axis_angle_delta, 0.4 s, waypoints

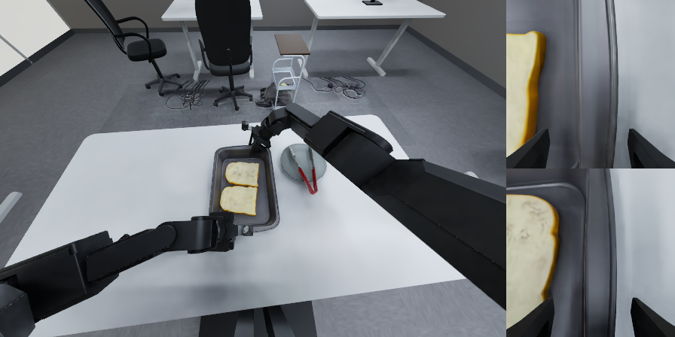R 601 31 52, -15 57 -81, 99 5 -15, 55. L 271 93 46, 16 -34 -93, -99 -3 -16, 56. Base. Camera 215 27 562, 49 -1 -87, -1 -100 0

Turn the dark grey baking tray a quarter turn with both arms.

right position: 0.1 -0.8 -0.3; rotation: -0.98 0.03 -0.21 1.3; gripper: 5.5
left position: -0.1 0.1 0.0; rotation: -0.77 0.41 -0.49 0.6; gripper: 5.6
base: 0.0 0.0 0.0
